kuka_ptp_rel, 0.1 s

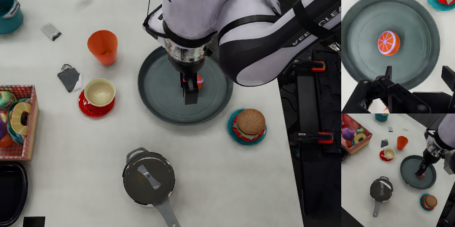R joints -5 10 8 -135 -3 145 -4, 505 30 131, -2 -1 -100, -18 98 -1, 82. Camera 516 377 831, 3 -36 -93, -100 -7 0

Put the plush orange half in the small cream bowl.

PTP_REL {A1 -1.23, A2 0.78, A3 -0.08, A4 -0.39, A5 -0.18, A6 0.89, A7 -3.96}
GRIP(81.9)
